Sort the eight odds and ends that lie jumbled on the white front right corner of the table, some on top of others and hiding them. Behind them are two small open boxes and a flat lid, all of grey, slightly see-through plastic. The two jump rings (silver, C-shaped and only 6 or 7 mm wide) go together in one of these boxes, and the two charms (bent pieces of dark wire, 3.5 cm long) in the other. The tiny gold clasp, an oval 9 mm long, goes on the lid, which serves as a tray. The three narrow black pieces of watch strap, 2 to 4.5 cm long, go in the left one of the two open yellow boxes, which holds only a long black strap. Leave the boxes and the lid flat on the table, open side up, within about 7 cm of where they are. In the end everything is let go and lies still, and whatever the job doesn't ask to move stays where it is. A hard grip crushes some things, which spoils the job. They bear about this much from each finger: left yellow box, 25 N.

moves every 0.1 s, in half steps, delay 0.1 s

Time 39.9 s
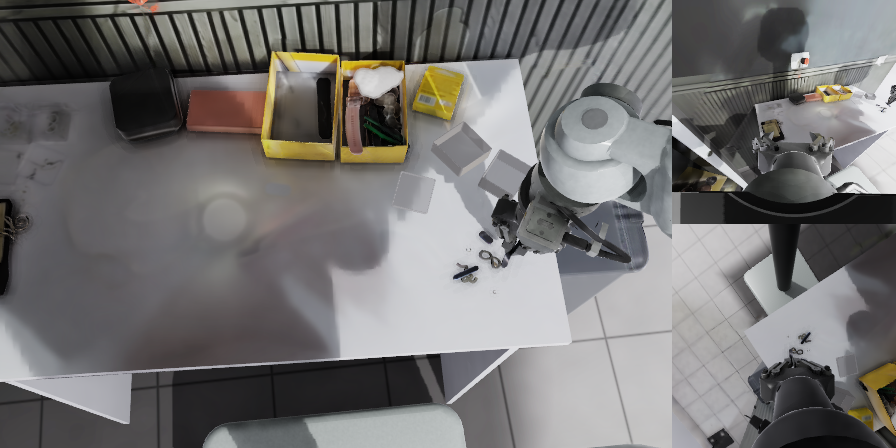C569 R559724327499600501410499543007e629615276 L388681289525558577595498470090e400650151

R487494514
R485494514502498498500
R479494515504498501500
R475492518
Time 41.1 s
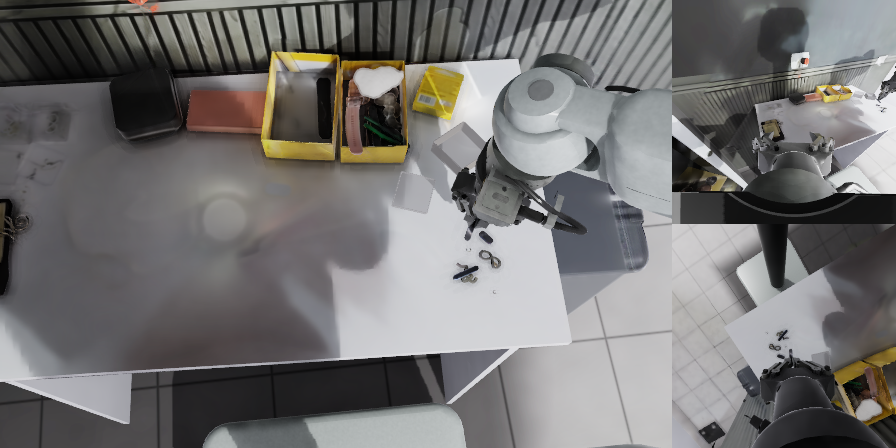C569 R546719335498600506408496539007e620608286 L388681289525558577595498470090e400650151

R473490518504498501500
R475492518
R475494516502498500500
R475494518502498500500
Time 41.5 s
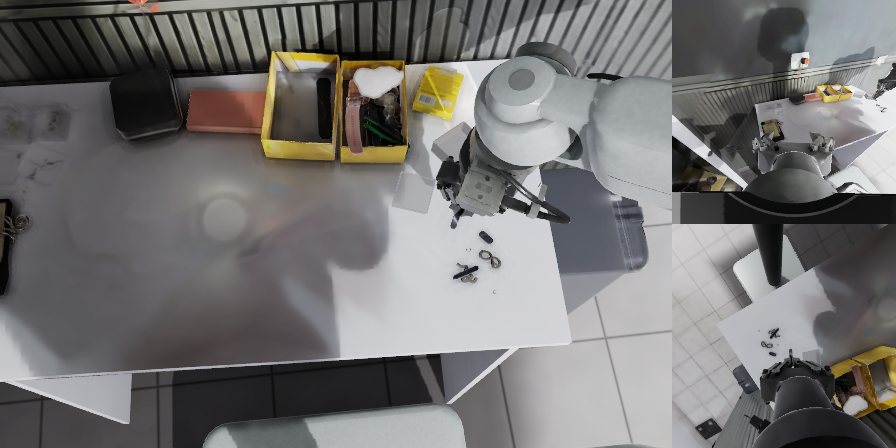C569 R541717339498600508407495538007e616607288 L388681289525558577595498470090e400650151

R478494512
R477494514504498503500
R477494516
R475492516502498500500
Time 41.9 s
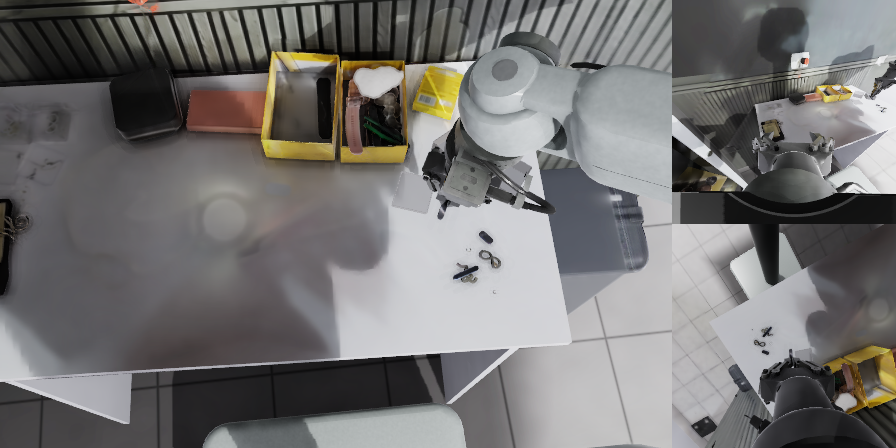C569 R537715342497600509407493536007e613606291 L388681289525558577595498470090e400650151

R473492516502498500500
R475492516504498501500
R475494516
R475494518502498500500
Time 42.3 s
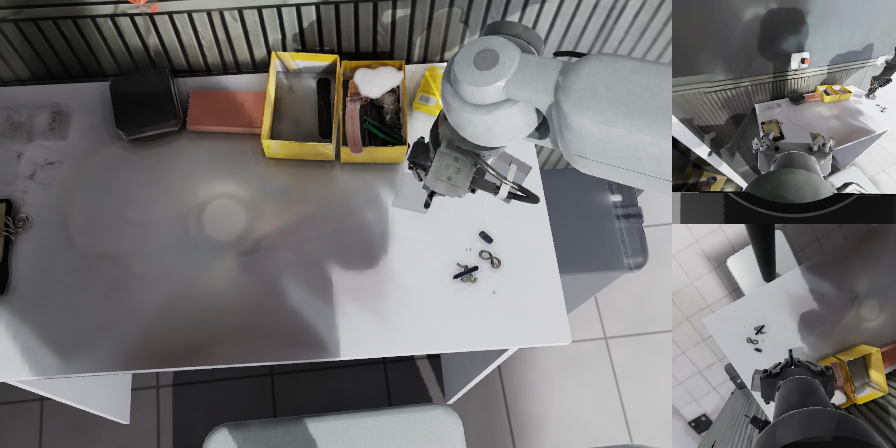C569 R532714345496599511407492535007e610605293 L388681289525558577595498470090e400650151

R479494515
R478494512502498500500
R475494514504498501500
R473494516
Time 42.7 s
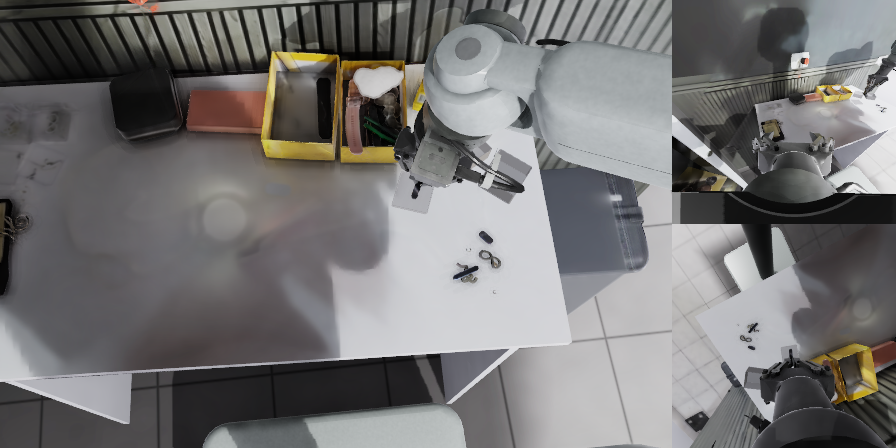C569 R528712348496599513406492534007e606604296 L388681289525558577595498470090e400650151

R475492518502498500500
R475492518502496502500
R475492516504496503500
R475494516
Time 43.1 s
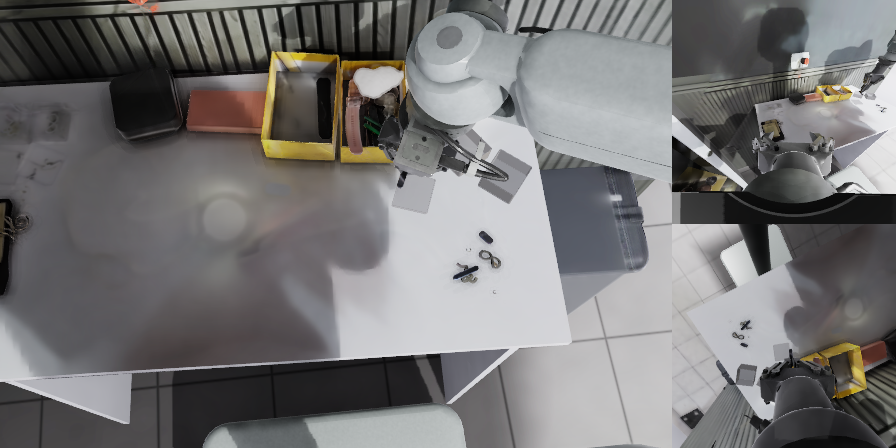C569 R523710351495599514406490532007e603604298 L388681289525558577595498470090e400650151

R473494516
R473496516502498500500
R473498516
R473498516504498501500
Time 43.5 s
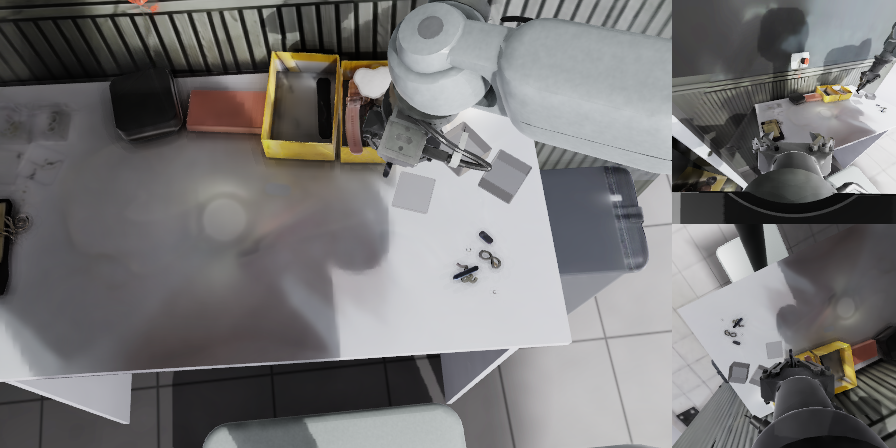C569 R519709354494599516405489531007e599603300 L388681289525558577595498470090e400650151

R471496517
R480498513
R480500513502498500500
R478502512502496500500
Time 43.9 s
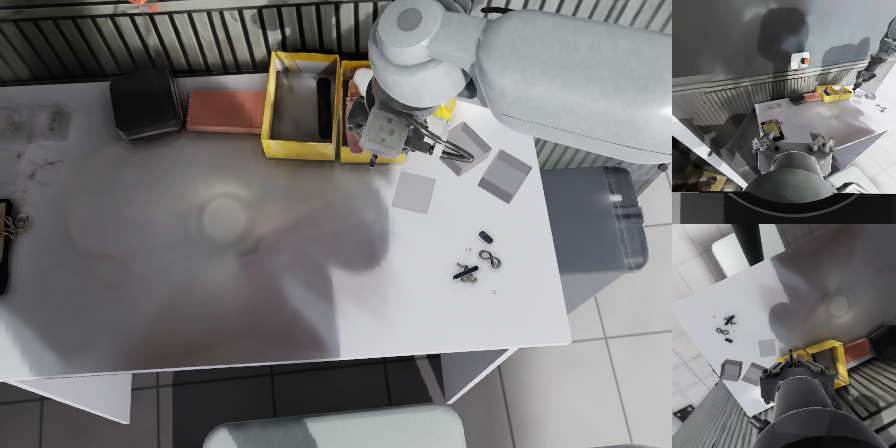C569 R514708357494598518405488530007e595603302 L388681289525558577595498470090e400650151

R473502516
R471502517504498501500
R471502517
R471502515502498502500
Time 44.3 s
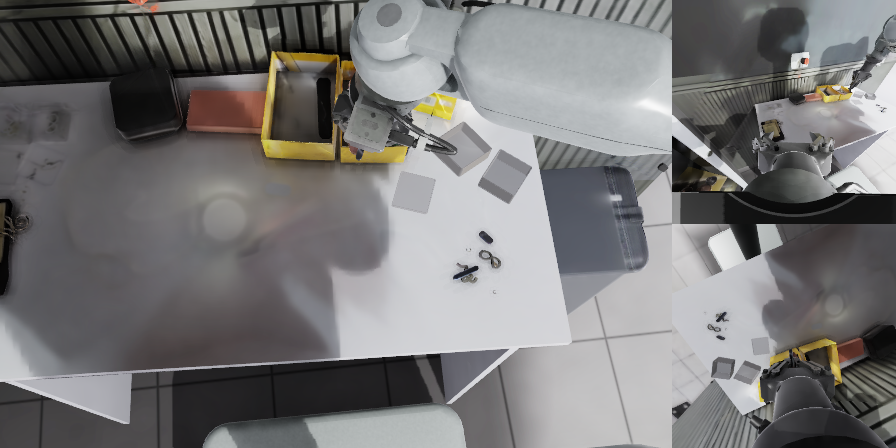C569 R510708360493598519405488528007e591603304 L388681289525558577595498470090e400650151

R475502514502498502500
R475502514502498500500
R473502516504496501500
R471502517
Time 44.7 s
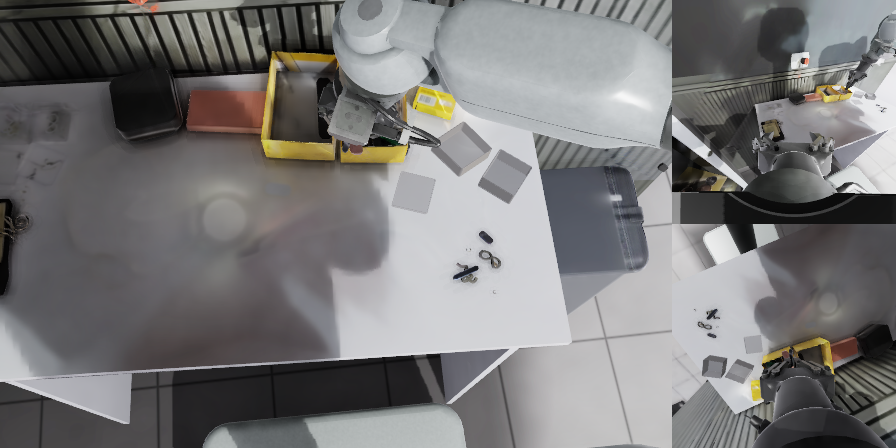C569 R505708363492597521405487526007e587604305 L388681289525558577595498470090e400650151

R473502516
R471502515502498502500
R471502515504498503500
R473504516
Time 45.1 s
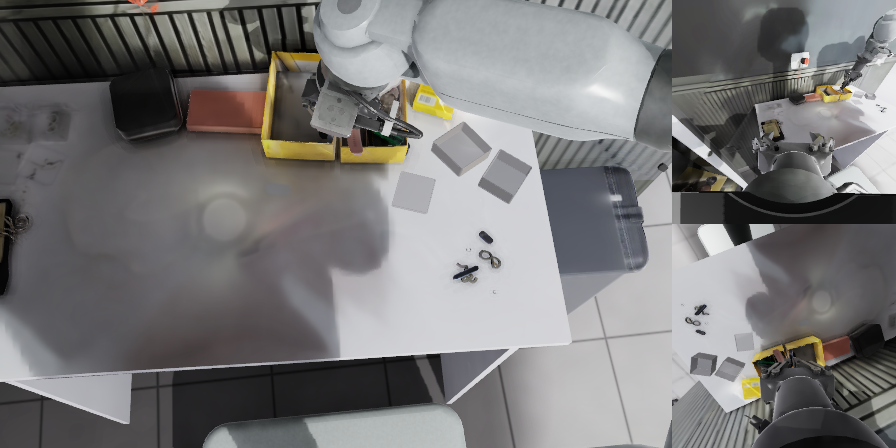C569 R500708366491597522404485525007e583605307 L388681289525558577595498470090e400650151

R473504518502498500500
R471504517502496500500
R471506515
R471506515504498501500
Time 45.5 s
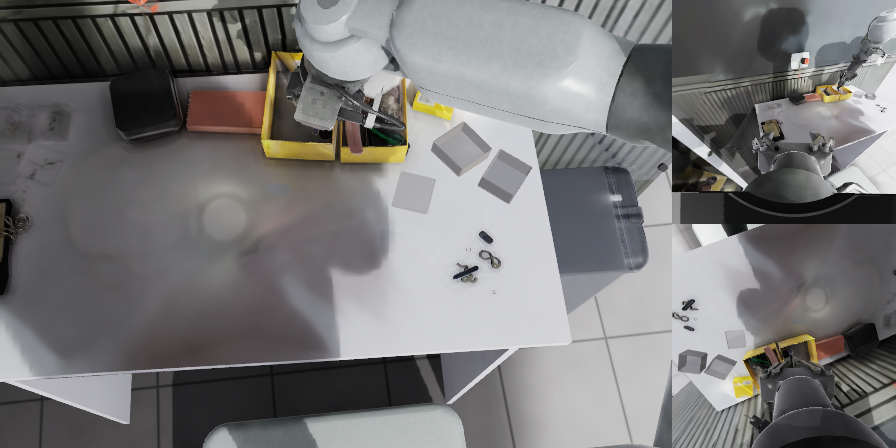C569 R495708370490597524404485523007e578606309 L388681289525558577595498470090e400650151

R471506515
R473508516502498500500
R473512516504496503500
R475512514e486522508
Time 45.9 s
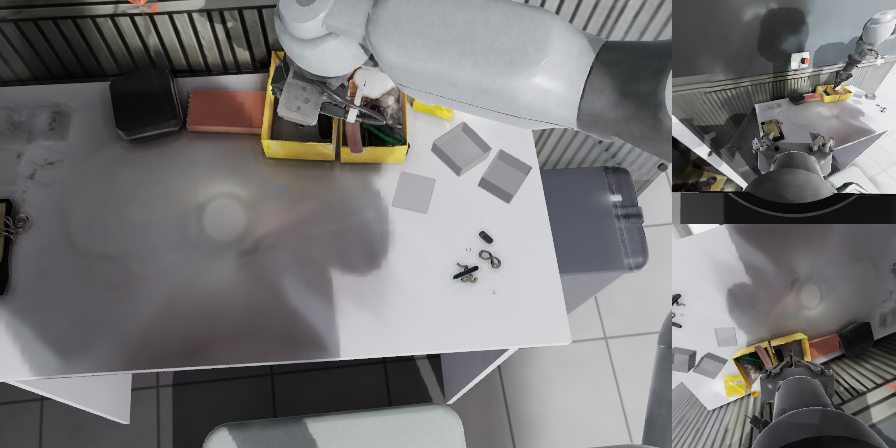C569 R490709373489596526404484521007e574607310 L388681289525558577595498470090e400650151

R480518511
R480522511502498500500
R484522507
R491524505
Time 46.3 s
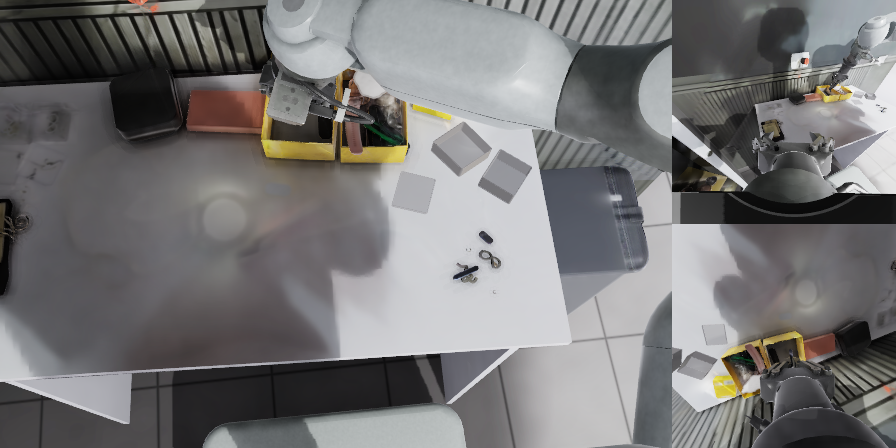C569 R486712376488595527403483519007e571611312 L388681289525558577595498470090e400650151

R495526505502498500500
R495526503e503528505
R498522502e505528505
R498520502
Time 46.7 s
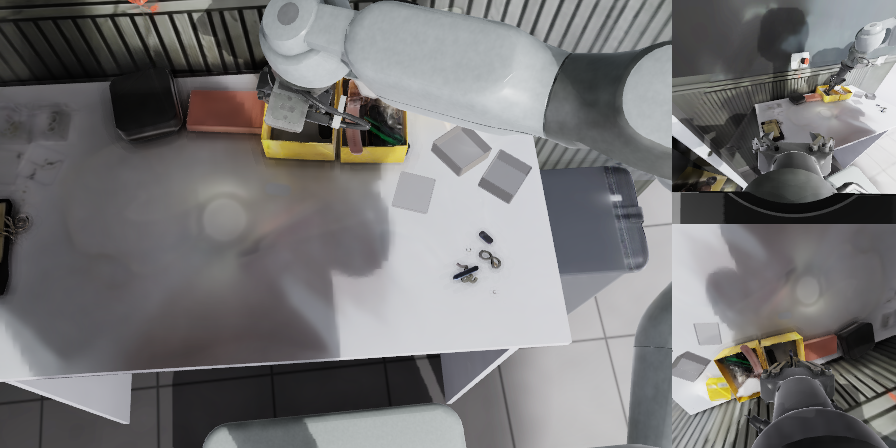C569 R485716377488595528403483518007e570614312 L388681289525558577595498470090e400650151

R501518504
R499518504502500502500
R497518504
R502518500
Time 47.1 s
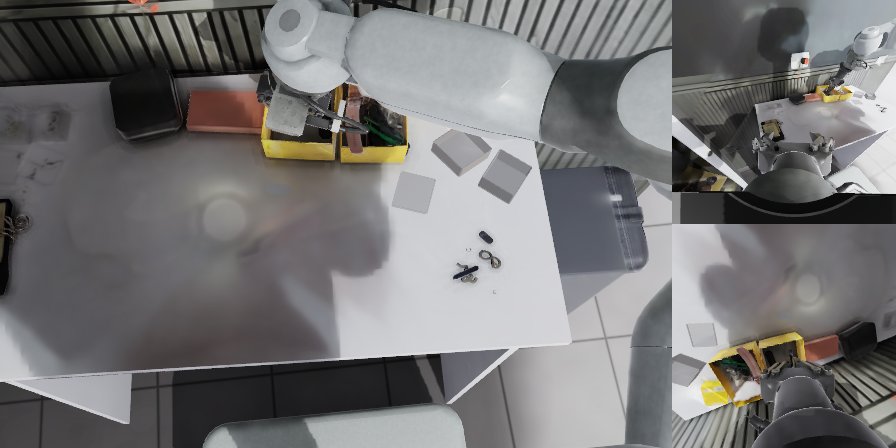C569 R484719377487595529403481518007e570616313 L388681289525558577595498470090e400650151

R502516502
R500514502
R500512502e504522503
R498512502e506524503
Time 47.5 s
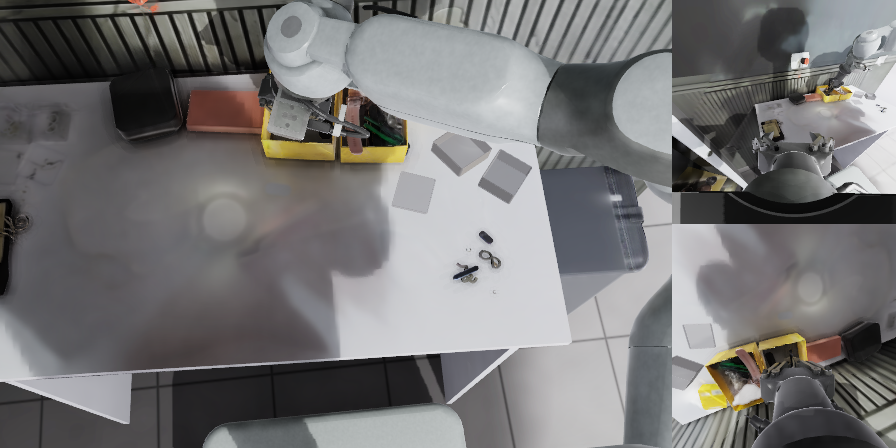C569 R485721378487595529403482518007e570618313 L388681289525558577595498470090e400650151

R498514502500500500500
R502512502
R500510502
R498512502
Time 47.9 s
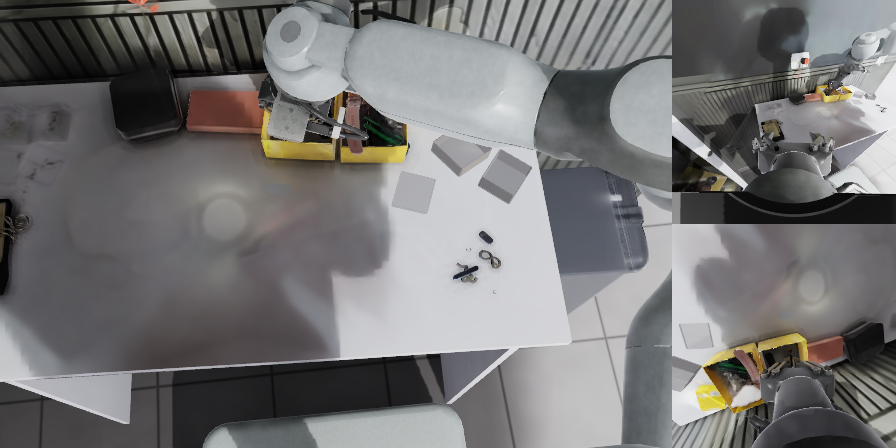C569 R484723378487595529403482517007e570621313 L388681289525558577595498470090e400650151

R498514502
R498514500e504518501
R500514500e506520501
R500512500
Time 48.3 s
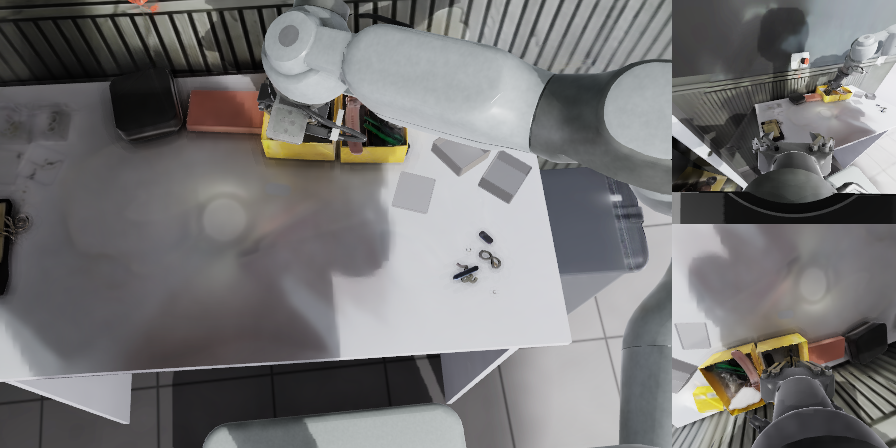C569 R484725378487595530403482517007e570623314 L388681289525558577595498470090e400650151

R502506502
hold
hold
hold
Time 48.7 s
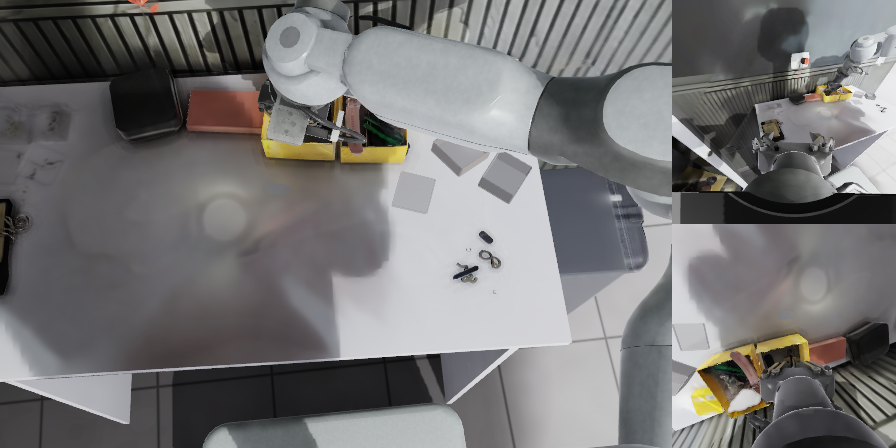C569 R484726379487595529403482517007e570624314 L388681289525558577595498470090e400650151

R500502500500500500514
R500502500500500500506
hold
hold
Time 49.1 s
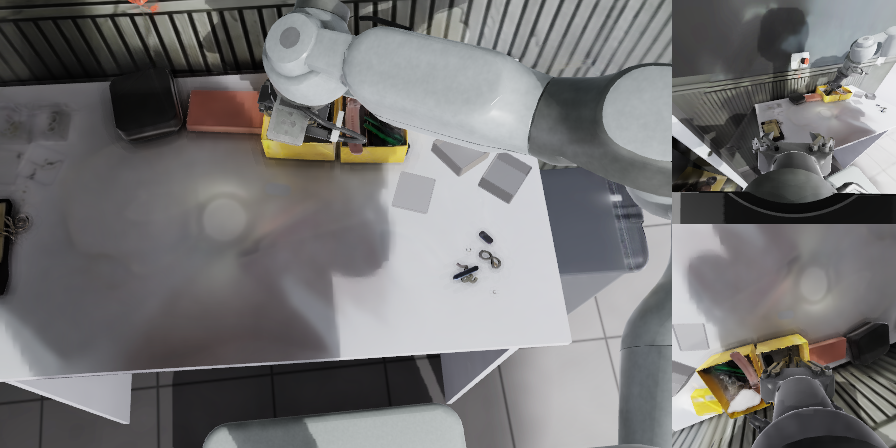C569 R484726379487595529403482517014e570624314 L388681289525558577595498470090e400650151

hold
hold
R502488498
R503476494
R501468494
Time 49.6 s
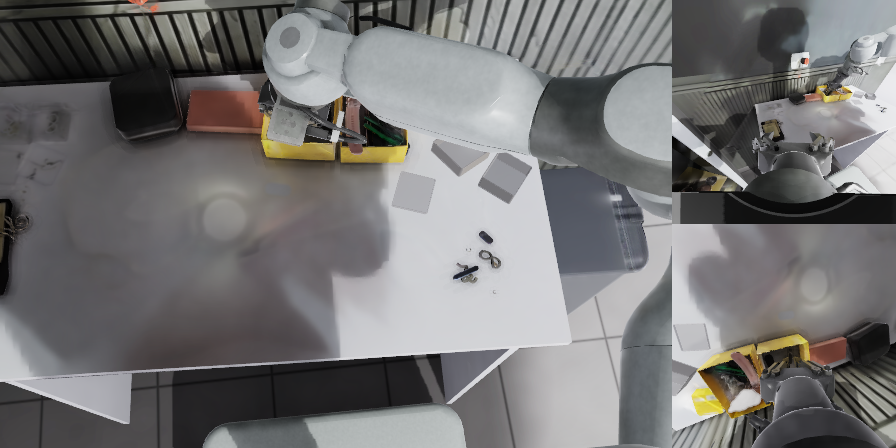C569 R484725378488595529403482517014e570624314 L388681289525558577595498470090e400650151

R500470498
R502472498
R505470497
R505468495
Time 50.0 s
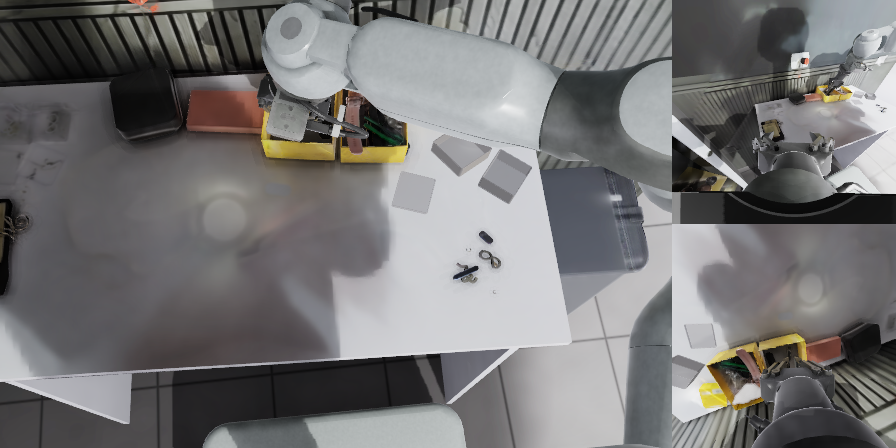C569 R485720377488595529403482517014e572621313 L388681289525558577595498470090e400650151

R509470494500506502500e519496497
R512472490498508502500e519498497
R510478490498508502500
R512482488498508502500
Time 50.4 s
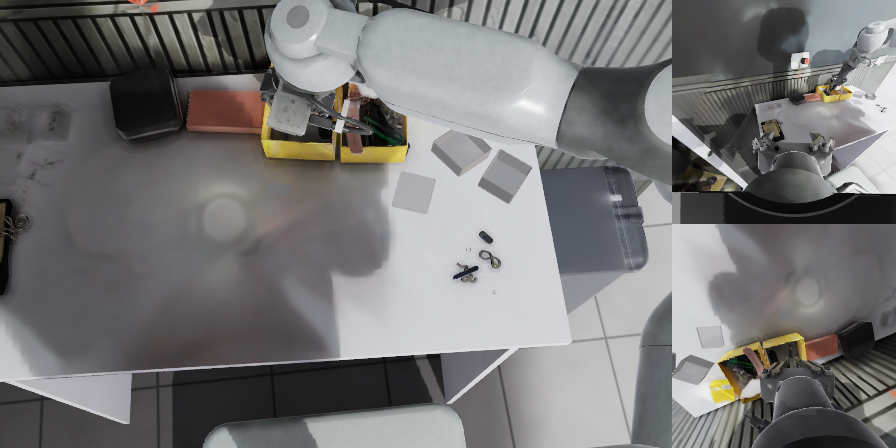C569 R486715375488595529404482521014e575620313 L388681289525558577595498470090e400650151

R517480485498508502500
R519484487498508500500
R519486487498508500500
R519488483498508502500
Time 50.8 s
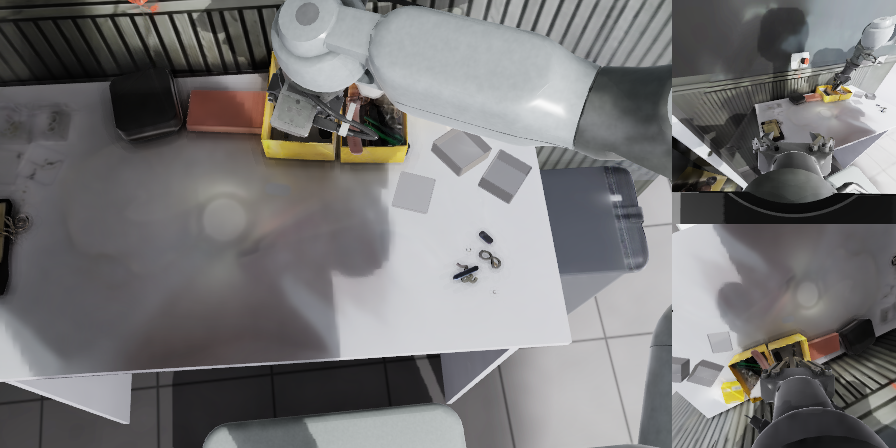C569 R490712372490596527405482527014e578618312 L388681289525558577595498470090e400650151

R522490481496508501500
R524490482496510499500
R516490489498508500500
R515492486498506502500
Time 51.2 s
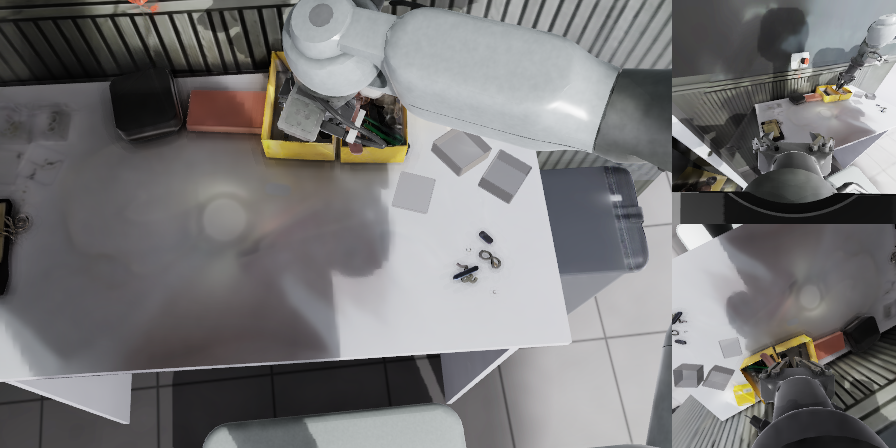C569 R494711369491596525407483533014e581617311 L388681289525558577595498470090e400650151

R521494483498508502500e516480491
R525496482498510500500e518476491
R527494484498508500500
R524496480498508500500
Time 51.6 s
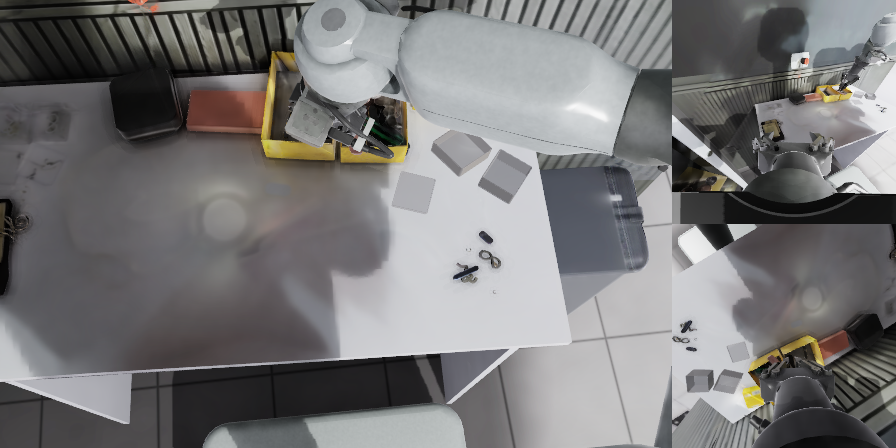C569 R497710365492597524409483538014e584615309 L388681289525558577595498470090e400650151

R523496484498508500500
R522498481496508499500
R525498484496510499500
R524500482498510500500e516480491
